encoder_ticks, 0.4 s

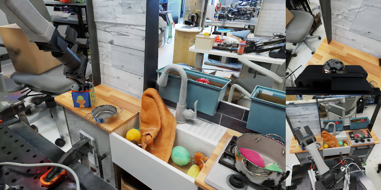R joints 27 147 98 3 0 1, 520 268 259, 62 31 -72, 45 -90 -1, 16. Camera 117 -406 599, 68 56 -47, 64 -77 0
2359,3717,3161,2082,2053,2056,16

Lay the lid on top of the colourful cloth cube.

2359,3717,3161,2082,2053,2056,35
